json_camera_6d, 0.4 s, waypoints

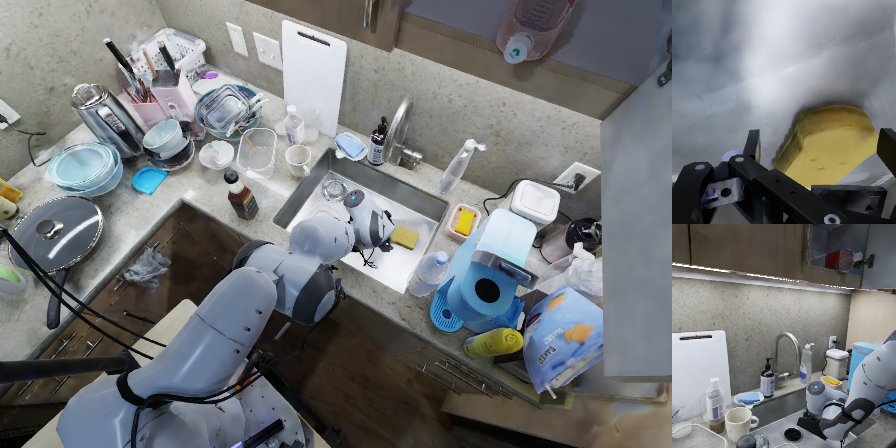R 217 53 1208, 48 38 79, 11 -92 38, 88. Camera 971, 1 -45 -89
{"arm": {"position": [0.217, 0.053, 1.208], "rotation": [-0.870, 0.095, 0.484, 0.109, -0.920, 0.376], "gripper": 0.088}}

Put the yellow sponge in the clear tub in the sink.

{"arm": {"position": [0.226, 0.039, 1.209], "rotation": [-0.850, 0.101, 0.517, 0.106, -0.929, 0.355], "gripper": 0.087}}
